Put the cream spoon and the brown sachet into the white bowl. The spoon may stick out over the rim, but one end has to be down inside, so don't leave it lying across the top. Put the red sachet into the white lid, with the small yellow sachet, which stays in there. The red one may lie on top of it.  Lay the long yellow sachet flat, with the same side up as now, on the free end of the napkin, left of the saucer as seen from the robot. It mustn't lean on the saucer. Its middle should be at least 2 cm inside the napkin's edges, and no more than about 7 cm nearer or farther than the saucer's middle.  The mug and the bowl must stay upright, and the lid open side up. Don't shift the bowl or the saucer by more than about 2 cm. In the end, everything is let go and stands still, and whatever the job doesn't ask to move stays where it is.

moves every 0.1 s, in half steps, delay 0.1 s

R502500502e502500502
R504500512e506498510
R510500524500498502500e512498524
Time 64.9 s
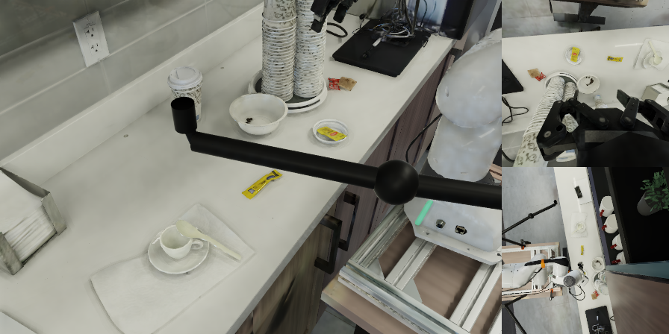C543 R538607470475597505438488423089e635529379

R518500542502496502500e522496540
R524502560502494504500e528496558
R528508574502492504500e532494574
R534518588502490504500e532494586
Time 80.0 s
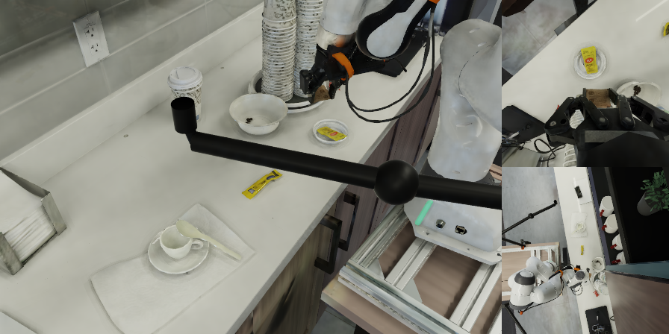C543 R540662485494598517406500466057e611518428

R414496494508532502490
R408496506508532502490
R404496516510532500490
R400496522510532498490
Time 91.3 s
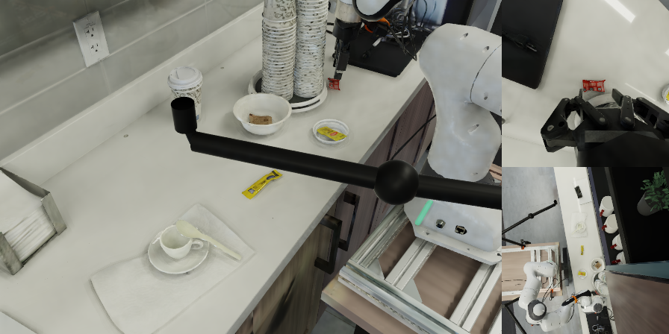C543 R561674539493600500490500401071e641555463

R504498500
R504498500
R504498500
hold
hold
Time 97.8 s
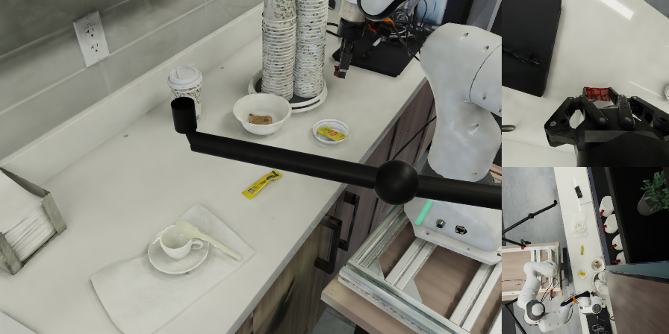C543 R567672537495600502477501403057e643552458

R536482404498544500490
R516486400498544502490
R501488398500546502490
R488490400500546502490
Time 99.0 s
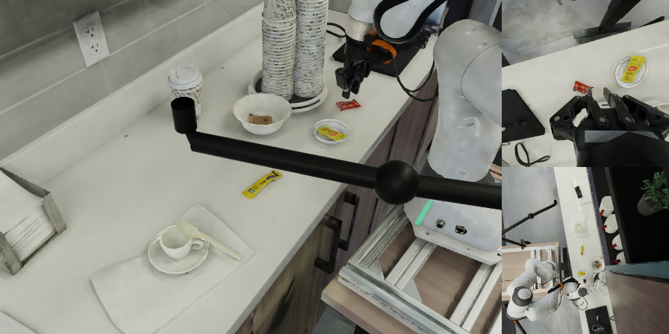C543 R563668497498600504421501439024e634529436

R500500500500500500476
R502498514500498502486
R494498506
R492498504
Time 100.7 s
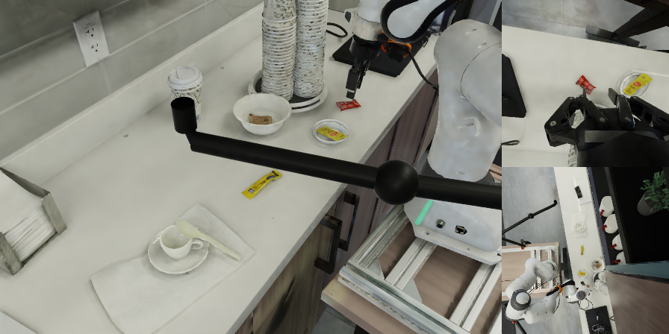C543 R568668505493600504464501407056e643536437

R498512526500444508500
R498516526500444508500
R498518526498446508500
R496522524498446508500
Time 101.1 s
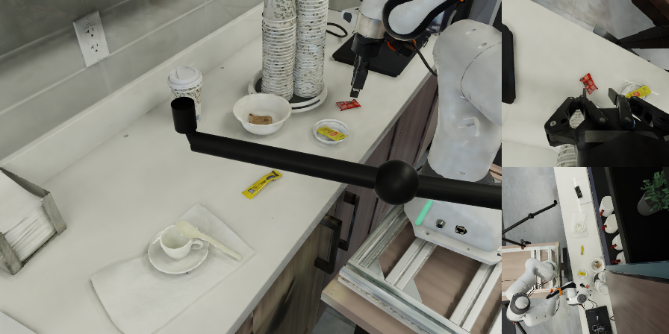C543 R569670508490600502489501401056e648541440

R494524522498446508500
R492528518498446508500
R490530516498446508500
R488532514498444506500
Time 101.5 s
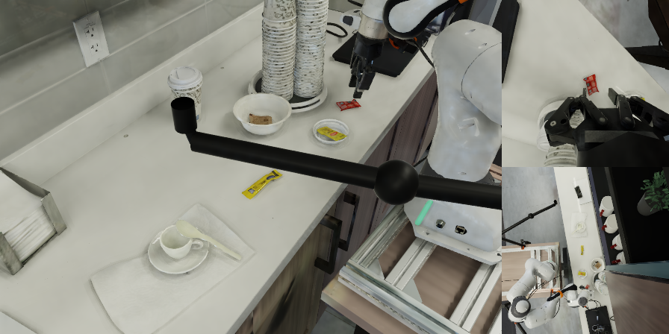C543 R569672509488599499510500401056e651546442

R488532512498444506500
R486536510498456506500
R486538508500470506500
R486538508500480504500
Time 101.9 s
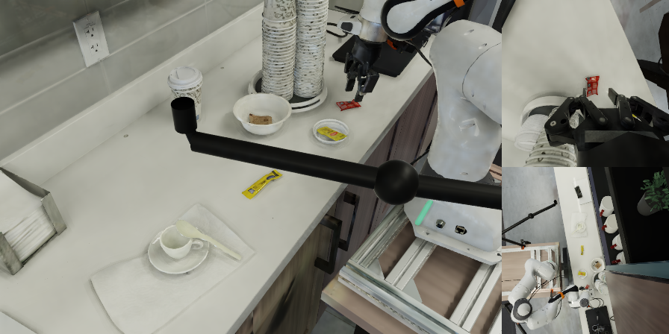C543 R569676510488599495531499405056e653551446

R488532506500486504500
R488528508500488504500
R488526510500492504500
R488528510502494504500
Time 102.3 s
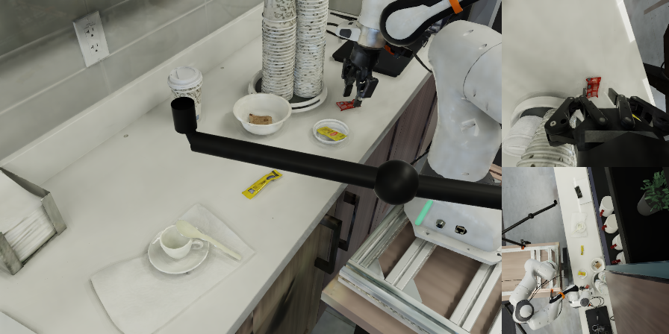C543 R568680509488599494535499406056e654554448

R488528510502494504500
R488522510502494504500
R486514510
R486510512
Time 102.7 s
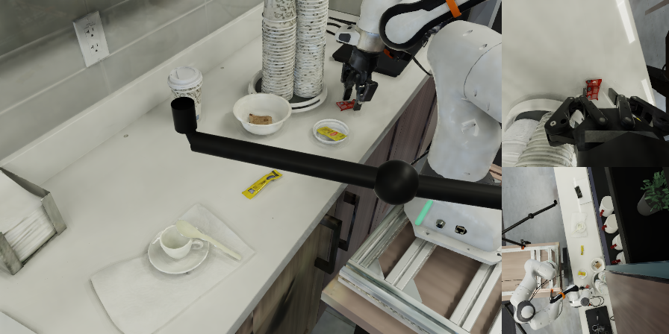C543 R568682509488599494536498407056e654555449

R488508512
R490508512
R490508512
R490506510
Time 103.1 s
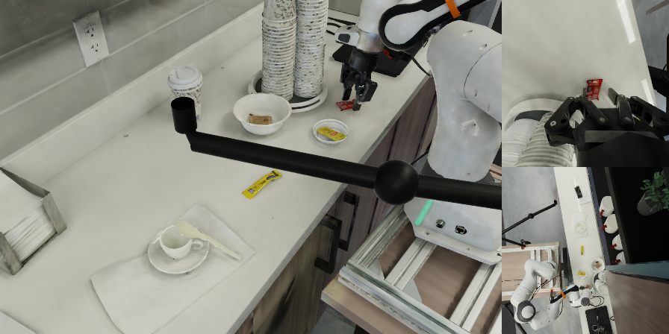C543 R568683510488599494536499407056e654556450

R490504508
R494502504
hold
hold
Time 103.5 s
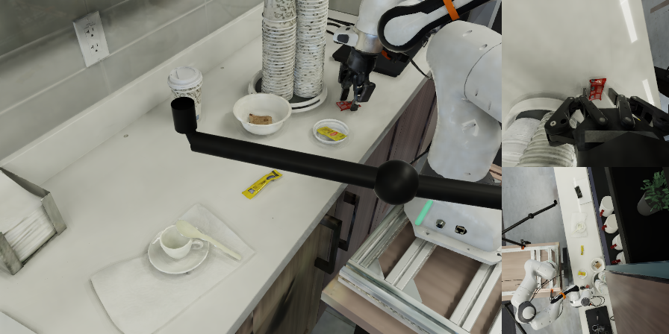C543 R566683510486599494537500407056e654557451

hold
hold
hold
R502498500500500498464
R502498500500500498464
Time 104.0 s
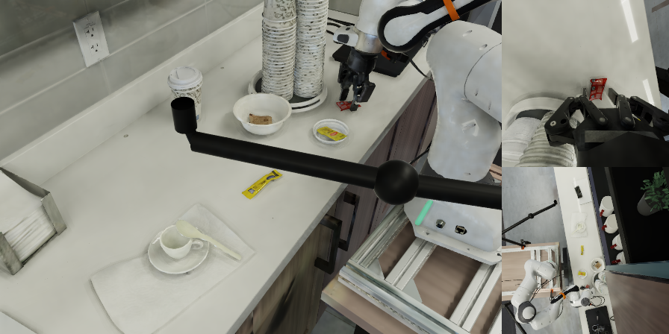C543 R566683510486599495537500407052e655558451

R502498500500500498468
R502498500500500498478
R502498500500500498488
R502498500500500498493
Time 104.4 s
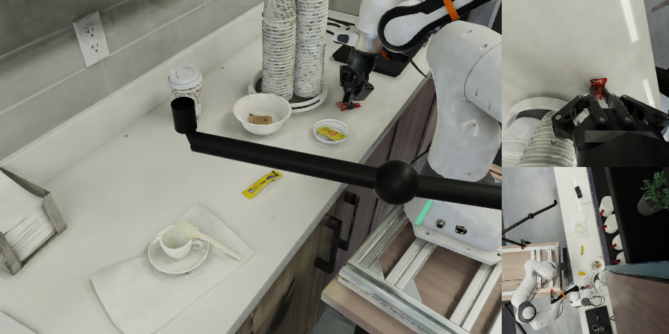C543 R566683511486599495537500407028e654557451

R502498500500500498493
R502498500500500498493
hold
hold
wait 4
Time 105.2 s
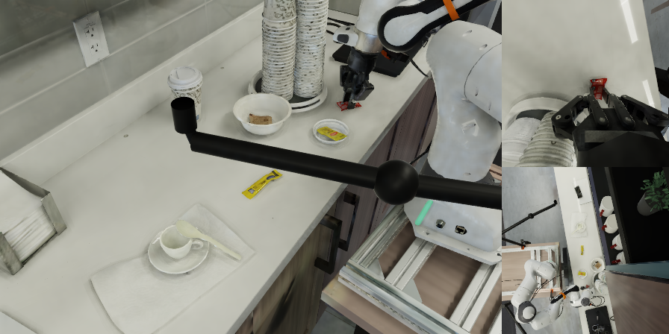C543 R567683511486599495538500407028e654557451

hold
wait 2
R504480496498508500473
R508458494498514500490
R510444488500530500490
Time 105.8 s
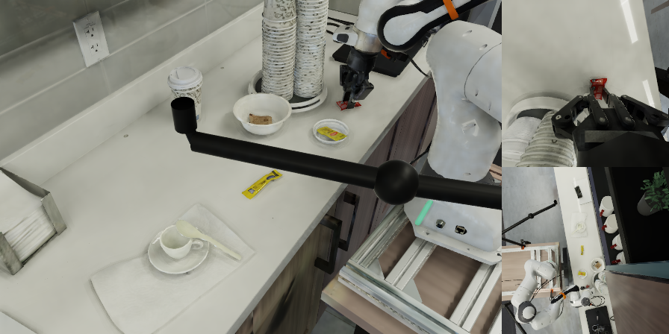C543 R566681511486599495536500407028e654556450

R514438478500542498490
R510446460498550498490
R502456446498554498490
R492470438498556500490
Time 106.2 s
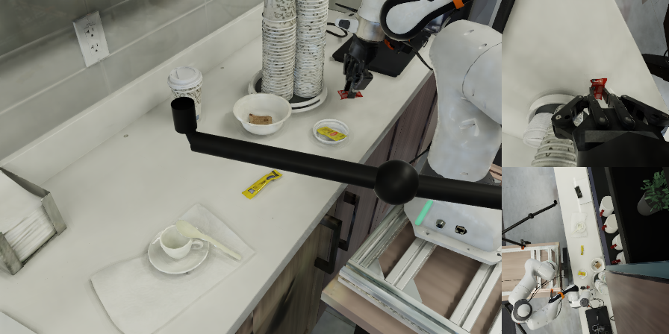C543 R566672509486599499513500401028e653549444

R484480436500558500490
R480490434500558500490
R478494436500558500490
R480496438502558498490
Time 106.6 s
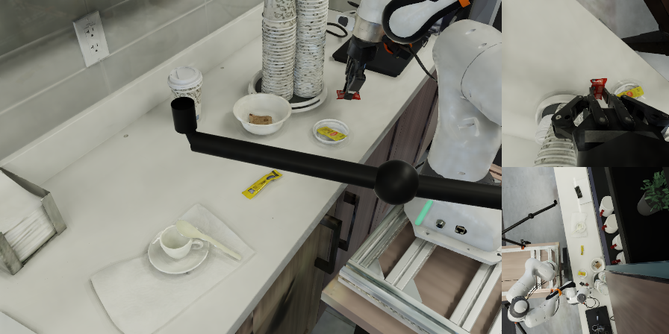C543 R562670501485599501488499401028e650543440

R480498440502558498490
R482498442504558498490
R484500442504558498490
R484500444504558498490
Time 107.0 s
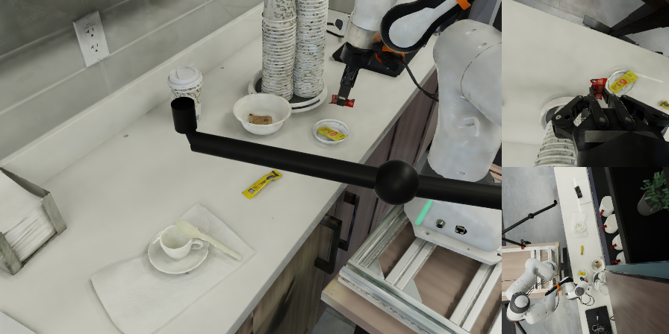C543 R557669493487599504461499408028e643536438

R484500444502558498490
R484502444502556498490e442454476
R484506444502556498490
R486516448502548500490
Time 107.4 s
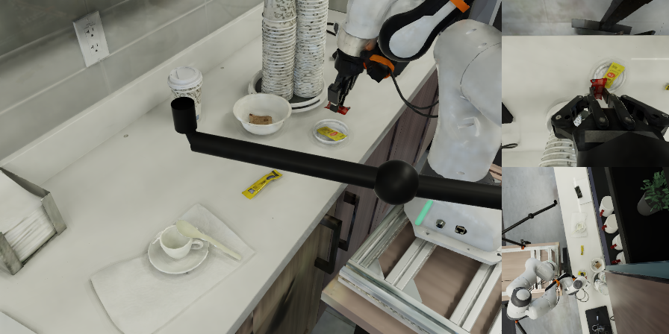C543 R552669486490599508437500422028e635530436

R490522456502538500490
R492526464502528500490
R494520474502520500490
R498522484502512500490e464492516
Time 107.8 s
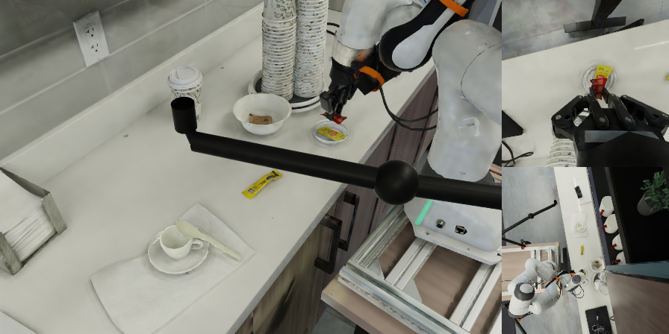C543 R550672480492599510425501434028e626525436

R500524490502508502490e476500520
R500524492
R498522496
R498520500
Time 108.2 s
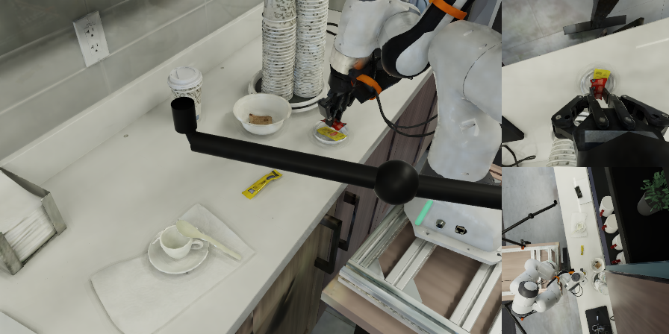C543 R550675478493599510424501435027e622525439

R496520502
R496514502
R496508502
R496504502
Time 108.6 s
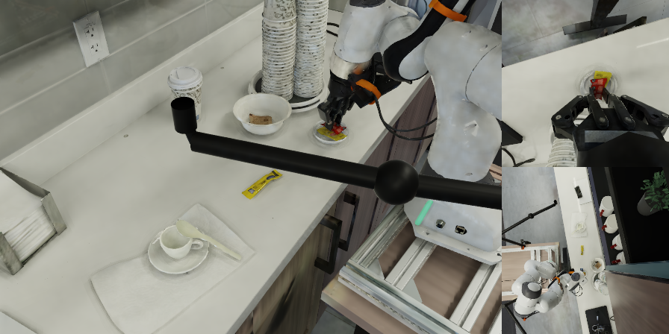C543 R550677478493599510424502435027e621526441

R496502502
hold
hold
hold
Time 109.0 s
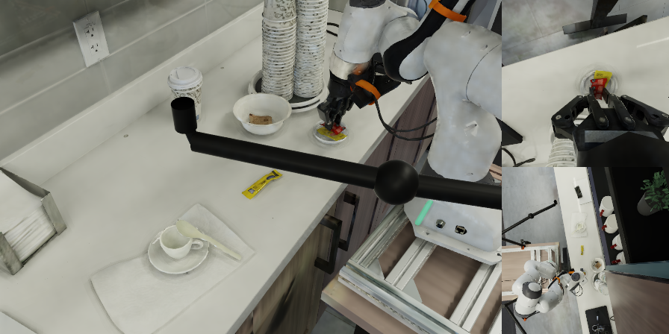C543 R550677478492599511424501436027e621526442

hold
hold
hold
hold
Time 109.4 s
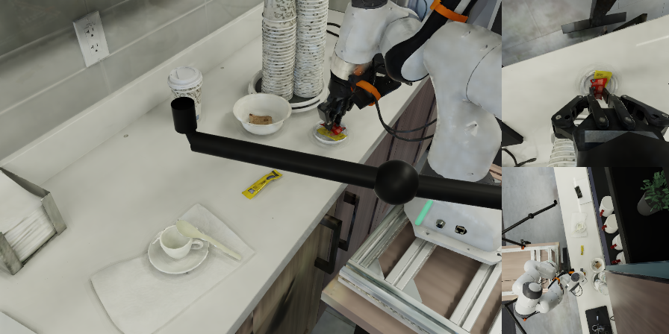C543 R550677479492599511423501436027e621526442

R498500500500500500525
R498498500500500500525
R500498500498500500525
R500498500498500500516
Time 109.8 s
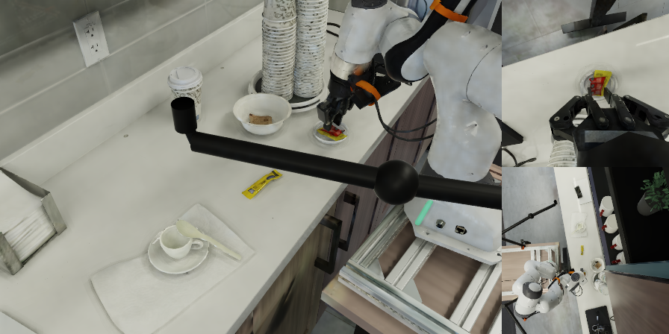C543 R550677479492599511423501436049e621526441

R500472498498500500506
R500446496
R506452496
R520474490
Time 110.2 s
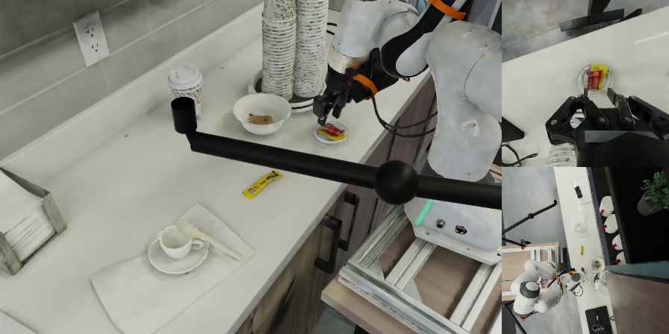C543 R547671480490599512422500437052e622525438

R522496484496496496500
R520504480496496496500
R516506480496496496500
R516506482496496494500
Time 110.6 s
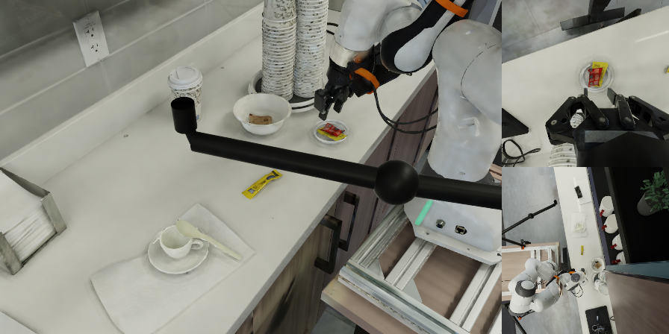C543 R549670480490599512423500437052e624524434

R514504484496496496500e514504496
R508502490e512504498
R504500496
hold
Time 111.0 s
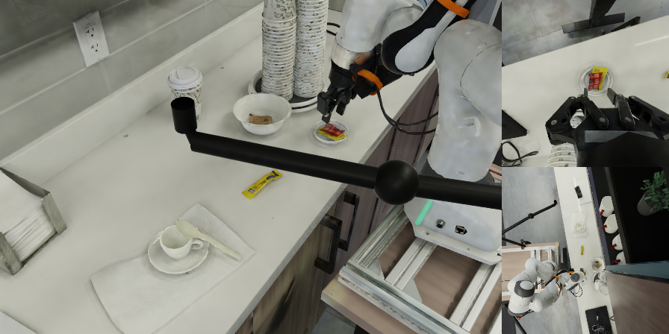C543 R550670478491599511424500435052e625524434

hold
hold
hold
hold
